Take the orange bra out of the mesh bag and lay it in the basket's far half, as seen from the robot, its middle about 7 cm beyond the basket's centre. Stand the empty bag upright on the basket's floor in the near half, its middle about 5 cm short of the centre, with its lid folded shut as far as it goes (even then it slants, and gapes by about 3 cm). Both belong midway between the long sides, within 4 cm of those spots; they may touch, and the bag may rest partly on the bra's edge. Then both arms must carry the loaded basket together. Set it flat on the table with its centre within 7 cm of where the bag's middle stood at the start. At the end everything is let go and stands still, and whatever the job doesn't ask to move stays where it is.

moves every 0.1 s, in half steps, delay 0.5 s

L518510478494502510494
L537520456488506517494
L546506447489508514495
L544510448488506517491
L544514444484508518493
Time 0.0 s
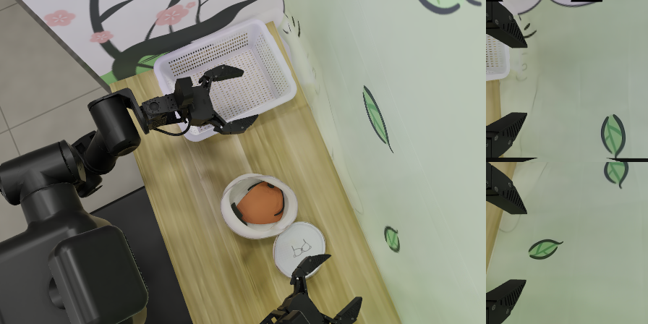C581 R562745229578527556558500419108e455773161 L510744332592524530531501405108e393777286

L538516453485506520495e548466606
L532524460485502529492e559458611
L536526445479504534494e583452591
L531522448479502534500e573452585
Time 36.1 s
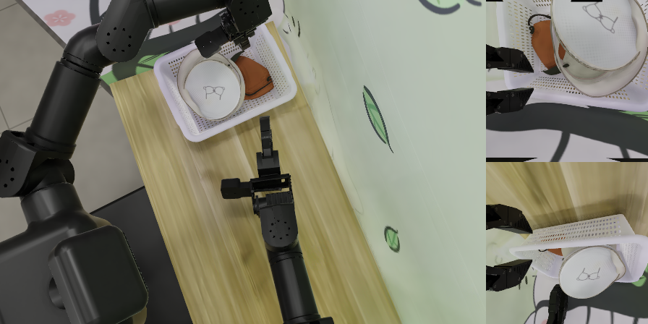C581 R515780323497552585485415551048e524715186 L497775383502596527452477585029e440688340

hold
hold
hold
hold
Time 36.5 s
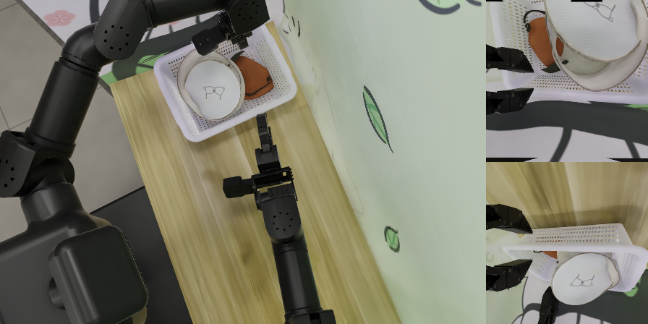C581 R513781325493556583475419553048e523713190 L496776384503596527457477587029e439688340

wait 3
R499512521
R496522537
R488524536
R493516519
R496514515
R496514520
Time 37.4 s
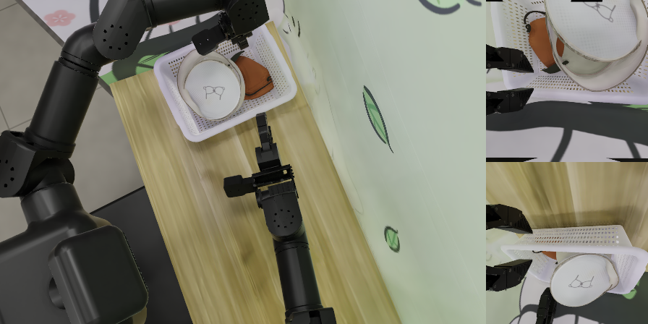C581 R514781326493557582474419553048e523713192 L496776384503596527457477587029e439688340

R492514519
R493510514e489522510
R494510512e490524507
R495506513
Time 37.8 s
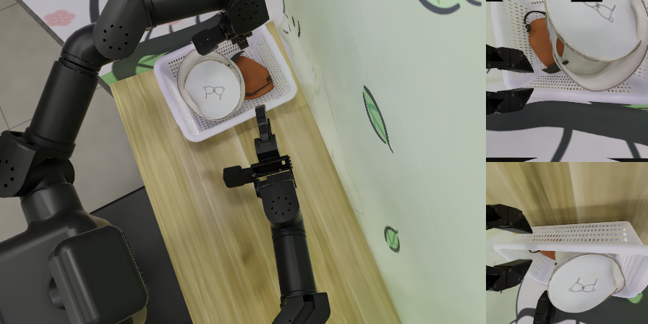C581 R513785332493557582474419553048e521715198 L496776384503596527457477587029e439688340

R496506515
R496504515
R495502509
R495500504503500501460
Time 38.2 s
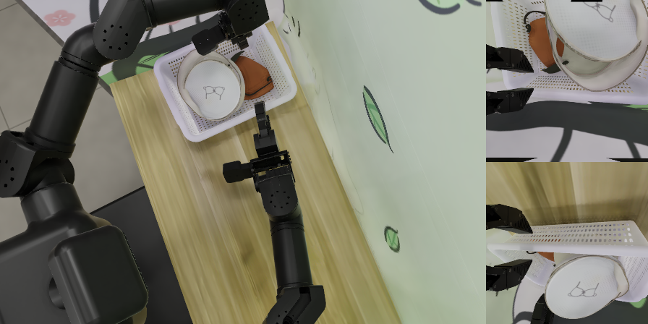C581 R513788335493557582474420554048e518718202 L496776384503596527457477587029e439688340

R498498501503500501460
R498500501500500500461
R498498501500500500479
R498498501500498500484
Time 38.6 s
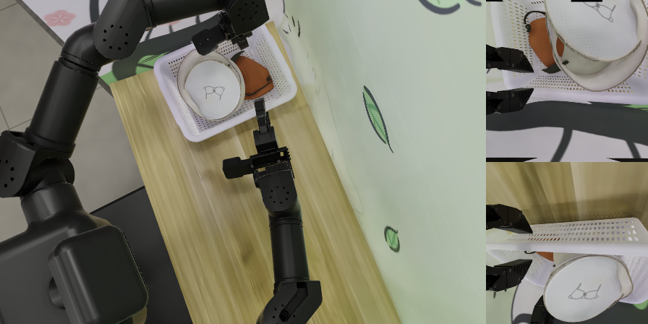C581 R512789338493557582474420554048e517720204 L496776384503596527457477587029e439688340

R498498501500498500484
R498498501500500500484
hold
hold
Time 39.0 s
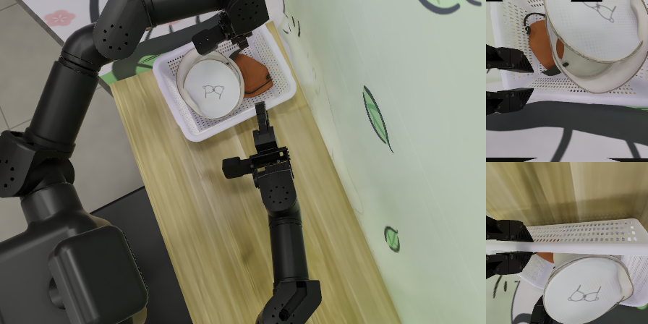C581 R512789338493556582474419553016e516720204 L496776384503596527457477587029e439688340

hold
hold
hold
R507498488
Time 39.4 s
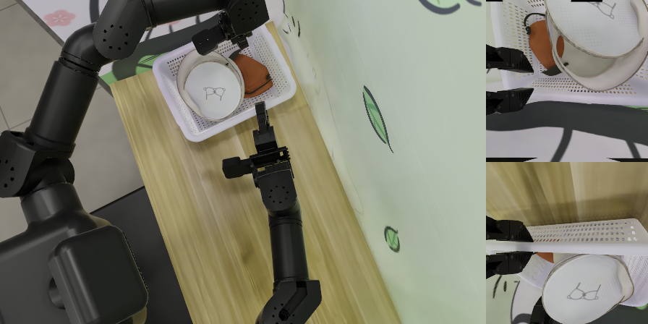C581 R512789338493557582474419553016e516720204 L496776384503596527457477587029e439688340

R513498476
R517498474
R508498485
R506498488
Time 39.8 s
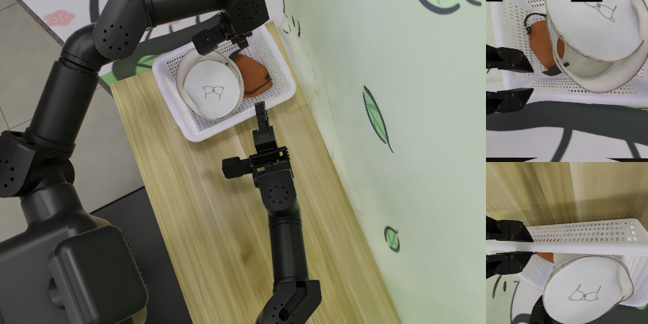C581 R512789338493557582474420553016e517720204 L496776384503596527457477587029e439688340

R507498488
R512498488e505508482
R509498487e503510483
R507498488
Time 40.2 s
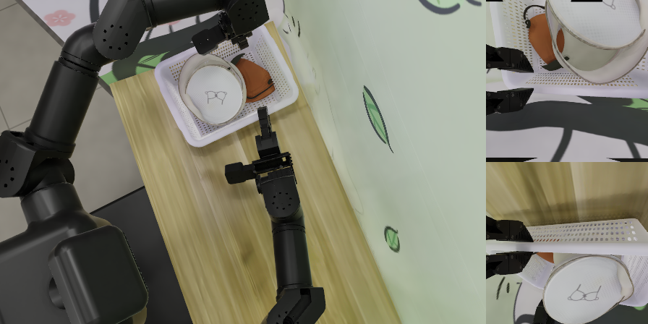C581 R514789334493557582474420554016e518719201 L496776384503596527457477587029e439688340

R507496488
R506496493
R502496499
hold
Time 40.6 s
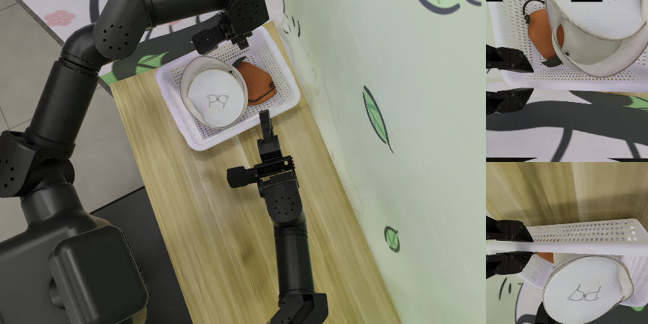C581 R515789332493557582474420553016e519720198 L496776384503596527457477587029e439688340

hold
hold
hold
R503498501
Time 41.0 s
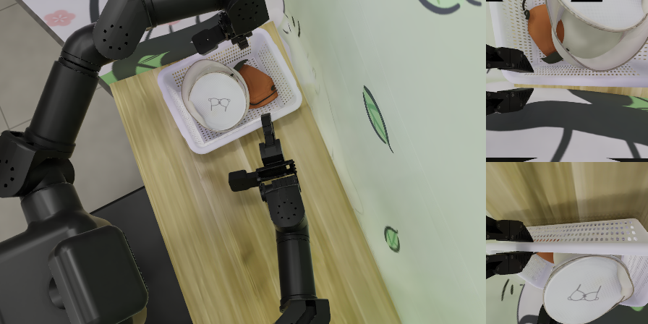C581 R516789329493557582474420554016e520720196 L496776384503596527457477587029e439688340

R503498501
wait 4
L501522506
L501538511
L498544510
L500526504
L499520503
L501520506
L498522505
L498520505
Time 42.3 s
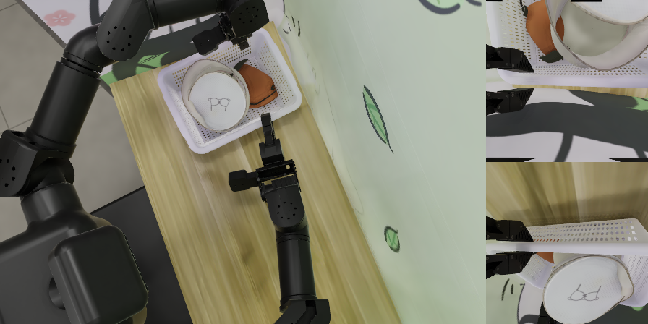C581 R516789330493557582474419553016e520720196 L497781385504596527457477587029e440690340

L498518505
L498516505
L499516503
L499516503
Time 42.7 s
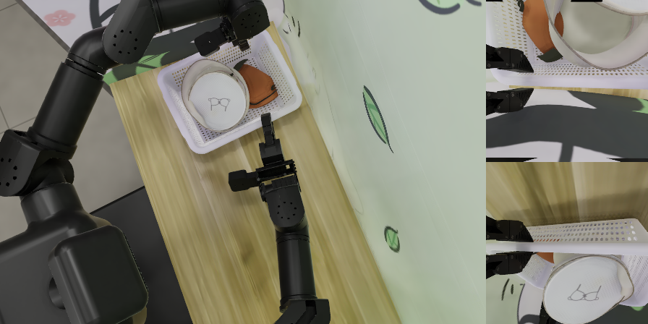C581 R516789330493557582474419553016e520720196 L497784386504596527457478587029e441692340

L497510504500500500471
L495504504501500502471
L494502507501500502476
L494502507501500502476
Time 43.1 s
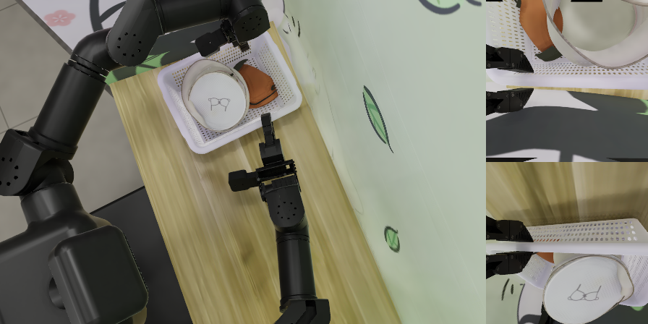C581 R516789330493557582474419553016e520720196 L497788387504596527457478587029e442694339

L492504506502498504476
L492504506
L494502505
L494502505
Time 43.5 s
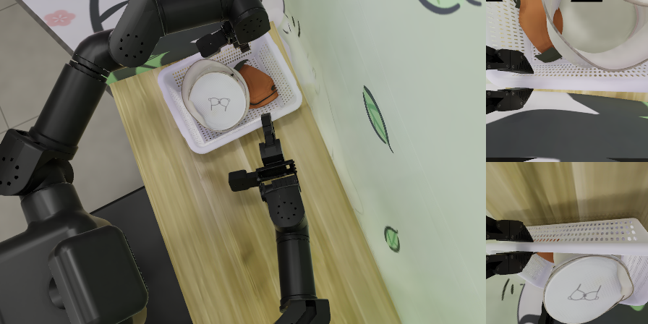C581 R516789330493557582474419553016e520720196 L498789387504597526457479588026e442694339

L494502505
L494502505
L495502504
L495502504
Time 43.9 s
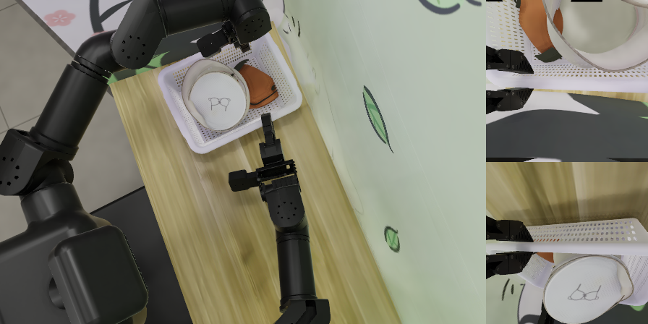C581 R516789330493557582474420553016e520720196 L498789387504597525457479588026e443695339

L495502504
L495502504
L495502504
L495500504
L495500504
L495500504
R502468495 L496470500
R504438489 L497440493
R520428473502496499490 L505430473501494497490
R530438455502492499490 L506440453501492497490
R533462444500490500490 L507466439501490497490
R536482441500488500490 L507484435502488499490
R528494451500490500490 L502496448500492500490
R528496451500492500490 L504498447500492500490
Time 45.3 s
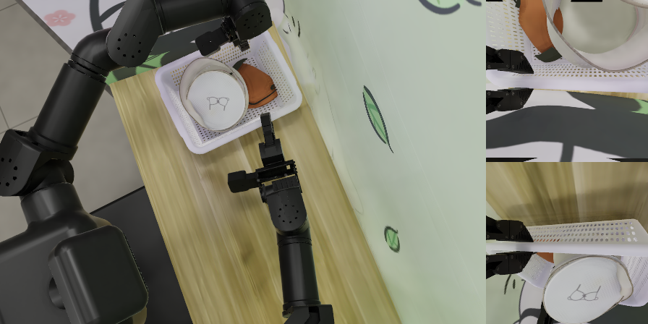C581 R516782327492557582474420553016e522717192 L497782384502597526456478587026e442691339

R529498444500490500490 L501498437500488500490
R530498451500492500490 L502500444500492500490
R528498451500492500490 L500500445500492500490
R530498446500490500490e502500477 L501500436500490500490
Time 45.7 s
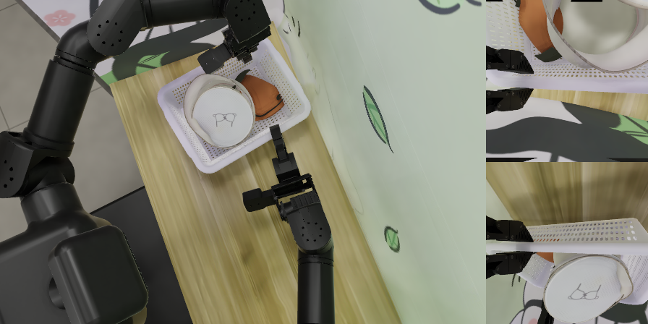C581 R522776317485557581470419551016e525711184 L498776372501596526449478583026e436687342

R528498451500492500490e500502482 L501500442500492500490
R527498454500492500490 L501500442501492502490
R528500447500490500490 L500500434501490502490
R528498451500492500490 L502500439500492500490e503504501
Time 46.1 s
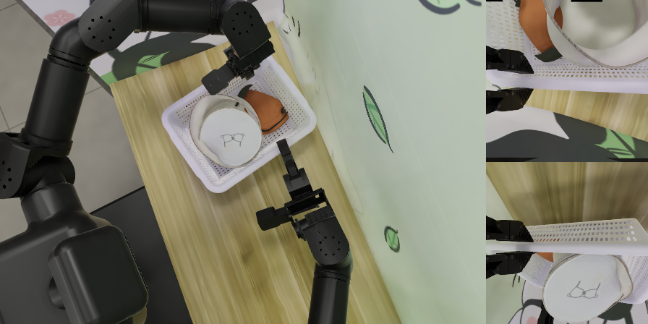C581 R526775306479556580466419548016e526709179 L499776360499596526443478579026e433685343

R528500451500494500490 L502500439500492500490e504508500
R529502444500492500490 L501504431498490501490
R526502448498492501490 L501504436498492501490
R527504450497492499490 L501504436500492500490
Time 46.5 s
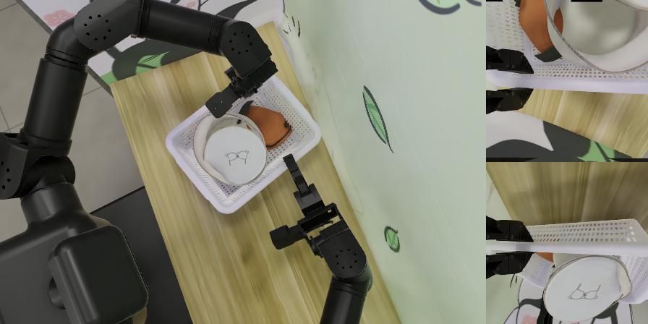C581 R530776297473556578462419545016e526709176 L499776349497596526438478575026e433684343

R527506445499492498490 L500506429500490500490
R524506449498494501490 L501506436501492502490
R521520459498496501490 L499522447499494503490
R518532467499496498490 L500534458498496501490e521522492
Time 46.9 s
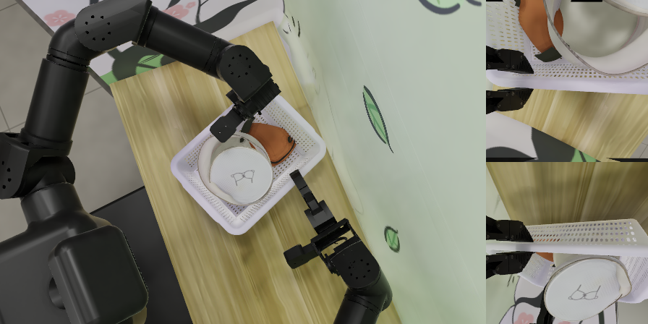C581 R534776286466556576459419541016e526707174 L499776334495596526431478569026e434684342

R511536473498496501490 L496536464499496503490
R509526482 L495524476
R505524491 L494522487
R505526496 L497524493
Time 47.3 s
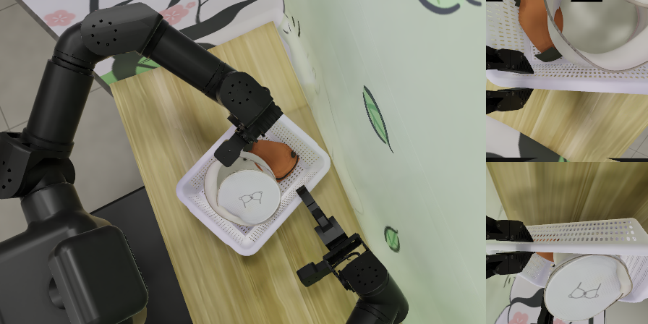C581 R539777276462556573456419539016e526706174 L500777322494596526427478564026e438683340

R505526496 L496526495
R505522497 L496522495
R505520497 L498520496
R505520497 L498518496
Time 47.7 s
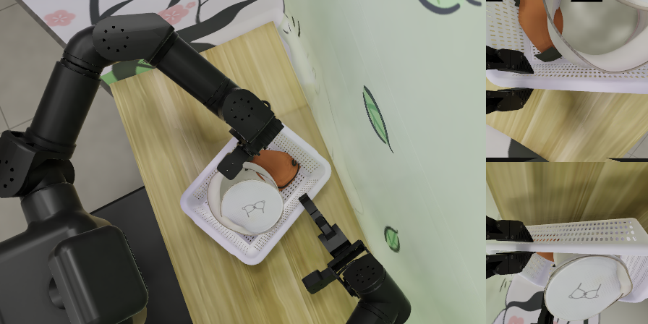C581 R540781272459556572455419538016e526707176 L500782317493596526425478562026e441686339

R504520498 L496518495
R504518498 L496518495
R505512496 L498512496
R505508497 L498506496
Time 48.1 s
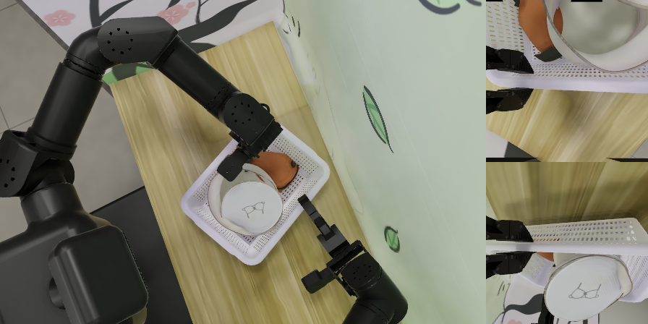C581 R540786271459556572455419538016e526710177 L500786316493596526425478562026e442688338

R505504497 L498504496
R505504497 L496504497
R505504497 L498504496
R505504497 L498504496
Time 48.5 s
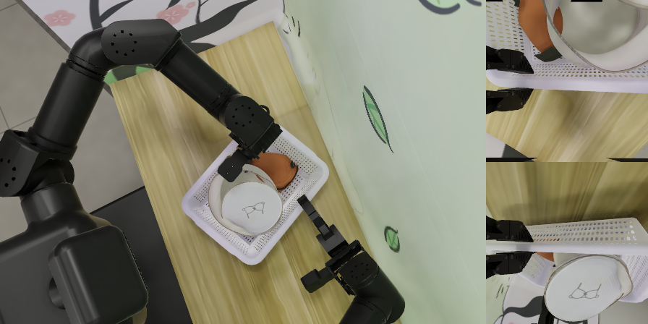C581 R540789271459556572455419538016e526711178 L500789316493596526425478562026e443689338

R504504498 L496502497
hold
hold
hold
hold
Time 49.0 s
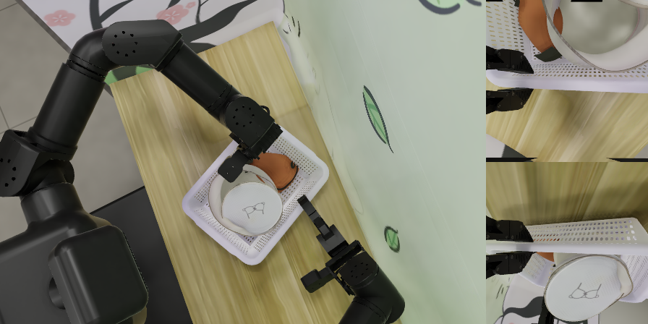C581 R540789271459556572455419538016e526711178 L500790316493596526425478562026e443689338

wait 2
R501502497499500498533 L500502500500500500524
R501502497499500498533 L500502500500500500524
R496502497500498500528 L504498498499500498520
R492500502501498502512 L510494498500500496508
R494502501 L508494498
R496502500 L506496499
R496500500 L504496500
L504498500
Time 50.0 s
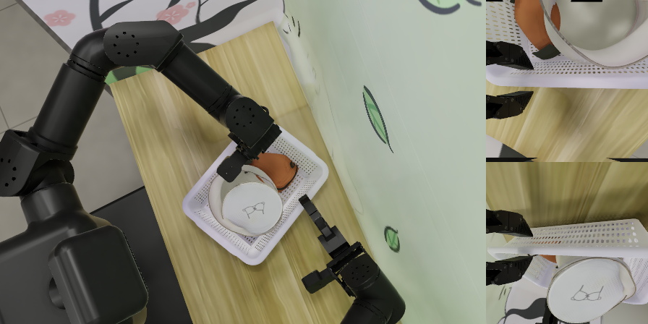C581 R542789271461556573455419538041e526711178 L498791316491596526426476562044e443690338

R503486488 L505478496
R510472475 L503458492
R515448475499496498500 L502438490
R508432483498492496500 L496430491
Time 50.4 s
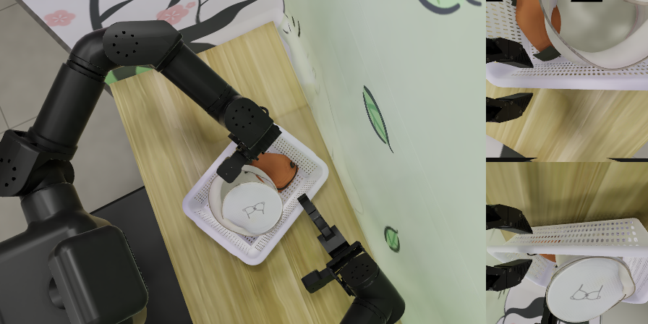C581 R541789271460556573455419538048e526711178 L499790316492596526425477563048e443690338

R503422492497492495500 L494422492
R500422491497492495500 L492420493
R501450497501494497500 L496452495
R503480501 L499486498
